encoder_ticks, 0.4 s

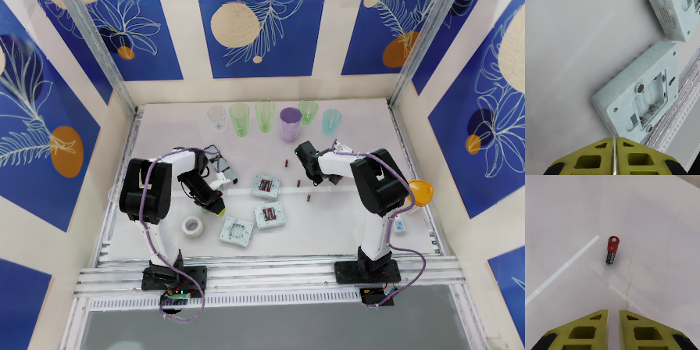R joints 26 109 61 -33 53 71, 366 -276 58, 43 -68 -60, -78 -61 13, 5. L joints -12 106 61 -68 35 36, 201 164 55, -42 -49 -76, -48 -60 65, 0. Camera -203 24 971, 52 -1 -86, -3 -100 -1
2346,3287,2743,1668,2651,2858,5,1915,3254,2743,1279,2443,2453,0

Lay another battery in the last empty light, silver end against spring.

2316,3329,2799,1667,2713,2926,5,1912,3249,2743,1278,2462,2451,0
